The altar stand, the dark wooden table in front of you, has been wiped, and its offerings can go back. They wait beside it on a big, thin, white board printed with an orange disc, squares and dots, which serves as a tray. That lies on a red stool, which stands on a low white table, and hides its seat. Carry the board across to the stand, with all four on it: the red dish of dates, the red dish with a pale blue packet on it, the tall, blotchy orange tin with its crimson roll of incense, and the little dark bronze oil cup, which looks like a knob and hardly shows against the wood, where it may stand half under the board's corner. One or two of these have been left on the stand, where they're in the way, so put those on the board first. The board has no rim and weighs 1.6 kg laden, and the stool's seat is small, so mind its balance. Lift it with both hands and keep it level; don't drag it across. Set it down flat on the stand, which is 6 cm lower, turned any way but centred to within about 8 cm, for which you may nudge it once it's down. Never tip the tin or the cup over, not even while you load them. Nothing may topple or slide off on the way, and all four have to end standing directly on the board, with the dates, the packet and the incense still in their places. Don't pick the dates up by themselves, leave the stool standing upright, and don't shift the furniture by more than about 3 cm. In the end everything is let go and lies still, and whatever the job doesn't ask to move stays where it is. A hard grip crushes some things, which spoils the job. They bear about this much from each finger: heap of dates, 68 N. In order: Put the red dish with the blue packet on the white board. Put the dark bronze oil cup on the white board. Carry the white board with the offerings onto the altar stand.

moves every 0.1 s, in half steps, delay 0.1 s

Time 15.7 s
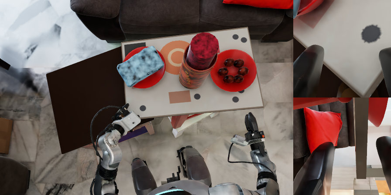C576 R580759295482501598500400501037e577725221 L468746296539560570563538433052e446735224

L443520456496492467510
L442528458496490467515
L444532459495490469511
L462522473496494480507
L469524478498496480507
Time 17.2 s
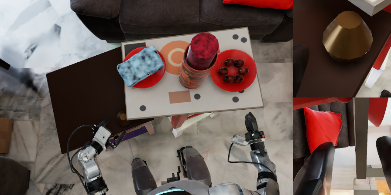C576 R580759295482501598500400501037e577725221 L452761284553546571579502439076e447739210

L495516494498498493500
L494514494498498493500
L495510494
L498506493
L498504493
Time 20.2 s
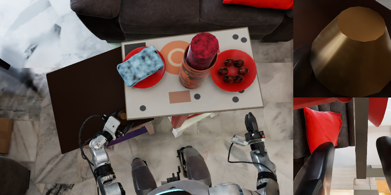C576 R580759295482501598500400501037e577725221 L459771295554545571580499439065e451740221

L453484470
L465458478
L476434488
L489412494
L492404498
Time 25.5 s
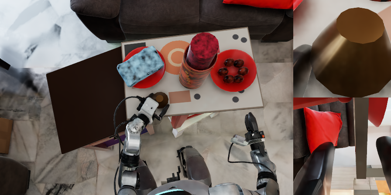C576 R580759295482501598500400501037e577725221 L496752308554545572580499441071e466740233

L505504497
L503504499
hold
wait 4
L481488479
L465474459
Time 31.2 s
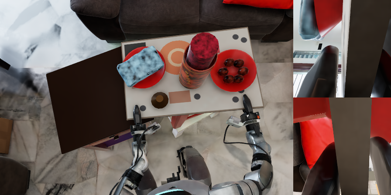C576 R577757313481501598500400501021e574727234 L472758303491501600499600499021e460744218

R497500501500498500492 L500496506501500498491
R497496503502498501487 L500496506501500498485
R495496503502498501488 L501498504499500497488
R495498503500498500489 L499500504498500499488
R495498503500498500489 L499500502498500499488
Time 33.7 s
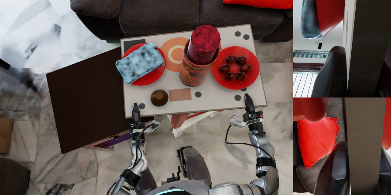C576 R576749312480501598500400501012e578724229 L471749304491501600500600499012e458743218

hold
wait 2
R494498500500500500490 L495500494
R487496500500498500490 L488498490
R475492498500496500490 L481492481500498500490
R470492497498494499490 L474490477498496499490
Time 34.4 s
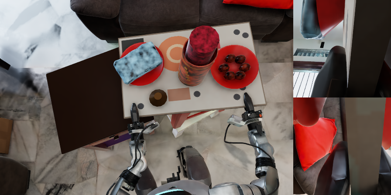C576 R575747313480500598500400500012e578724228 L470747303490500599500600500012e457743217

R460490494498492499490 L465490470498494499490
R451484495498492499490 L458484466498492499490
R446482493500492500490 L453480462500492500490
R445482495500490500490 L451480461500492500490
R443480494502490501490 L453480462501492498490
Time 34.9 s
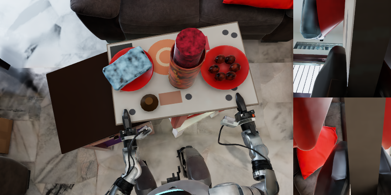C576 R566744312475501597500400501012e578724226 L461744296484500599500600500012e453742210

R443482494500490500490 L453482464499492497490
R440486491498490499490 L449486463499490497490
R439488493499490497490 L449488463497490497490
R438494491499490497490 L448492460499490497490
R435496492500490500490 L445494462499490497490
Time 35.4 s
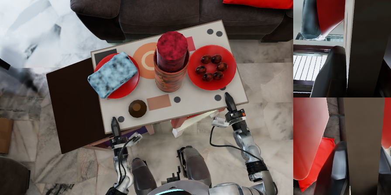C576 R554740311468500595500400501012e577726224 L451740288478500598500600500012e448739202

R433498493501488498490 L443498461499490497490
R431498493501488498490 L443496461501490498490
R431500493501488498490 L441498460500488500490
R429502492500488500490 L441498460500488500490
R427502491502488501490 L439498460500488500490
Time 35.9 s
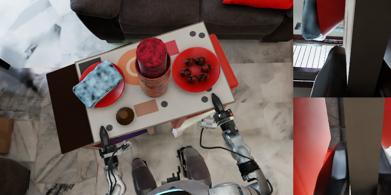C576 R542739310462501592500400501012e574729225 L441740280471501596501600500012e445734193

R425500491502488501490 L437498459500488500490
R425500491503488499490 L439498460500488500490
R425498491503488499490 L437496459500488500490
R424500488503488499490 L437498459500488500490
R424500488501488498490 L437498459498488499490
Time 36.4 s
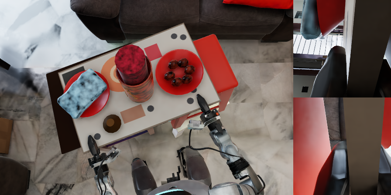C576 R528740309455501589500400501012e569732228 L430740271464500593501600500012e444729185

R424500488501488498490 L437498459498488499490
R421498490502488501490 L437496459500488500490
R421498490502488501490 L437496459500488500490
R421498490502488501490 L437496459500486500490
R422502488501488498490 L437498459500488500490
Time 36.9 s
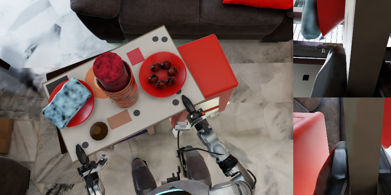C576 R514739309448501585500400501012e564736232 L419740263457500590501600500012e444724180

R422502488501488498490 L437498459498486499490
R422500488502488501490 L436496458500486500490
R420500487502488501490 L437494459499486502490
R420504487502488501490 L436498458500486500490
R421508485501488498490 L436504457500486500490
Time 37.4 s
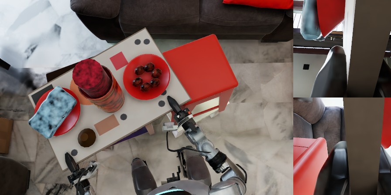C576 R501740308442501582500400501012e557738236 L409740256451500587501600500012e444721177

R433526485503490499490 L446522464500488500490
R445540487503492499490 L455536469500490500490
R462554488502494501490 L469552478499492502490
R473562487501494498490 L476560482498494499490
R479564487 L482562484
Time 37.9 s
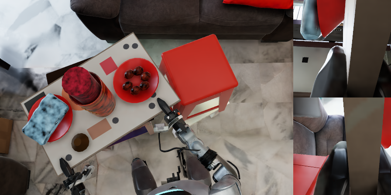C576 R493748308439501579500400501012e551740238 L403748252448500585501600500012e444723179

R477560486 L480558483
R477562486 L481560481499494502490
R477562486 L480558483497494501490
R475560486 L481556481497494501490
R476556484499494497490 L479550479496494501490
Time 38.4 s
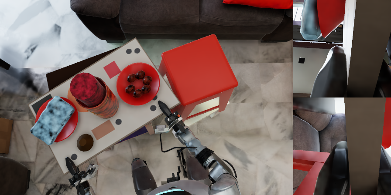C576 R494761308440501580500400500012e547740239 L403762253448500586501600501012e446730185

R474542483498492499490 L480542477496494499490
R474534483498492499490 L480532477496494499490
R471526485500492500490 L480524477498492499490
R471520485500492500490 L478518478497492501490
R469516484500492500490 L478516478498492499490
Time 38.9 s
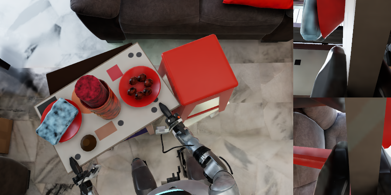C576 R494770308440502580499400502012e543739242 L404770253449502586502600499012e446734191

R469514484500492500490 L478512478498492499490
R469512484500492500490 L476510476498492499490
R471514485498492499490 L478512476498492499490
R469514484498492499490 L478516476496492499490
R471514485498492499490 L478514476496492499490
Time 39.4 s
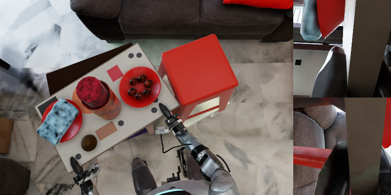C576 R494772308440501580499400501012e540739244 L404772253449500586501600500012e446736194

R472512483497492497490 L479512474494492498490
R472510483497492497490 L481510473494492498490
R472508483497490497490 L481508473494490498490
R472508483497490497490 L481508473494490498490
R470508482497490497490 L481508475494490498490
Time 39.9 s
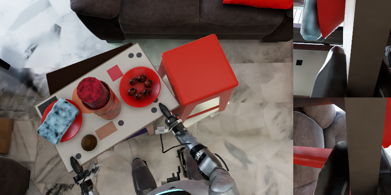C576 R494773308441500581500400500012e539738245 L404773254450500586500600501012e446736195

R474506483497490497490 L482508477495492496490
R478508484497492497490 L483508480494492498490
R483506488496494499490 L488508486494494498490
R492508491 L491508489496496499490
R494508492 L495506494
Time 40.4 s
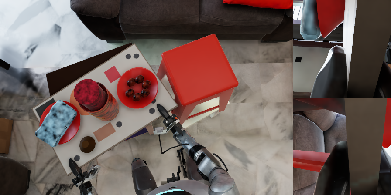C576 R492773308440500580500400500012e538738245 L402773251448500585501600501012e446736195

R496508492 L495506494
R497506495 L499506496
R499506496 L499506497
R499506496 L499506497
R499506496 L499506497
R501506498 L501504498
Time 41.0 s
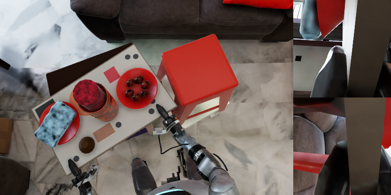C576 R491773307439501579500400500012e538738245 L401773251447500585501600501012e446736195

R501504498 L503504499
R503504499 L502504501
R502504501501500498519 L502504501498500499518
R502504501501500498519 L503504499498500499518
R505500504503502499514 L506504502498502499514
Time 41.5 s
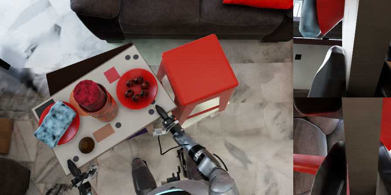C576 R489773306437501577501400502022e538738245 L401773250446501584501600500020e446736195

R517506507501506496500 L507502504
R517504507501506496500 L505500504
R513504504 L505500504
R506502502
R519500479500500500507 L516500476499500502508
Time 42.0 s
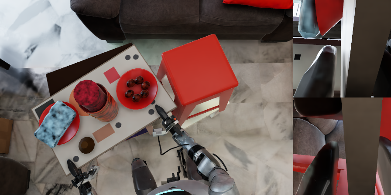C576 R490773306438501578499400501029e538738244 L401773251446501584502600500027e446736193

R537500455500500500507 L533500450499500502508
R542490442 L543496436502500501505
R520484456 L530490457
R517484461503496503500 L529490463
R520490462 L527492462
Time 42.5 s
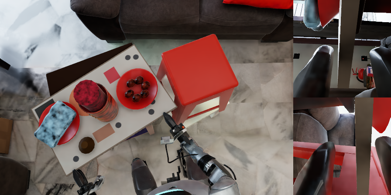C576 R499774297439502579499400502036e548741235 L408774240446502584502600499033e450733185

R523494459 L528496459
R517492468 L520494469
R508468482 L512472483
R501444492 L504448493
R495452496 L500454500
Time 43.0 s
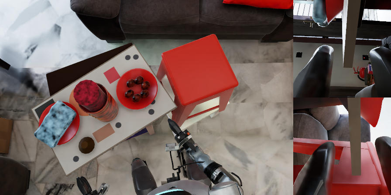C576 R503772291438502578499400502036e554740229 L413771233447502585502600499033e452731179

R494472498 L494472505
R498494499 L495492503
L495498496
L497496497
L497498497
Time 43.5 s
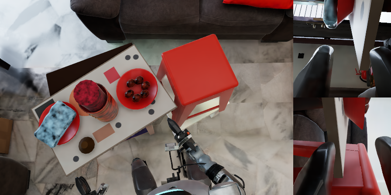C576 R502767291438501578500400501036e556740227 L413767234447501585501600500033e452728176

L497498497
hold
hold
hold
hold
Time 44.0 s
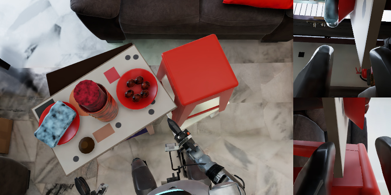C576 R502767291438501578500400501036e556740226 L412767233446501584501600500033e452727176

hold
hold
hold
hold
hold
